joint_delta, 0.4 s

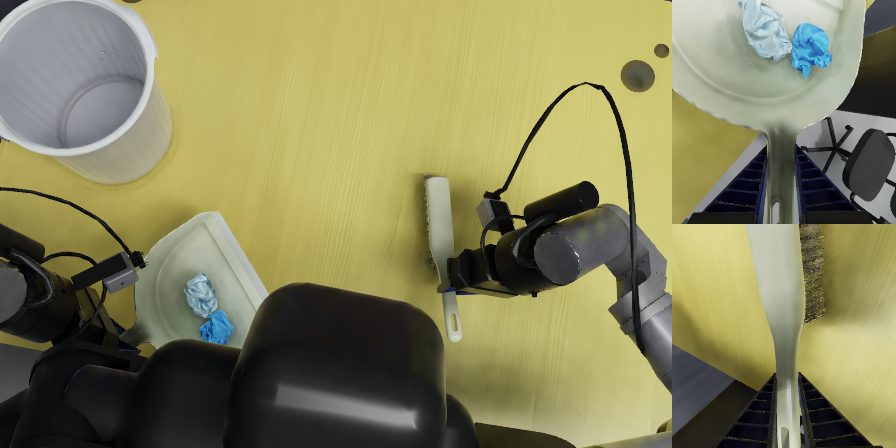R joints -31 -64 40 -110 -90 71 -60, 247 -162 95, -13 48 -87, 9 -87 -49, 22. L joints 41 55 28 -140 92 88 116, 78 270 159, -9 -51 -86, -62 -64 45, 26. Camera 80 -23 1300, 19 4 -98, 19 -98 0

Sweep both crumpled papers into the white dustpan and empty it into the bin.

R504496497504497497490478 L492504503497506499480474
